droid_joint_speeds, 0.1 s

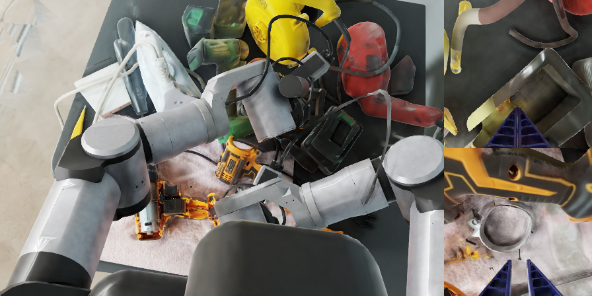R joints -74 -21 100 -112 -47 79 48, 196 -22 35, 20 -7 -98, -34 -94 0, 17. L joints -64 11 -64 -56 46 55 69, 448 -79 33, 31 -28 -91, -67 -74 0, 3. Camera 125 27 1145, 18 2 -98, 12 -99 0

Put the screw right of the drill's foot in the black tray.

[0.07, 0.01, 0.01, 0.08, 0.06, -0.02, -0.06, 0.83, 0.00, 0.00, 0.00, 0.00, 0.00, 0.00, 0.00, 1.00]
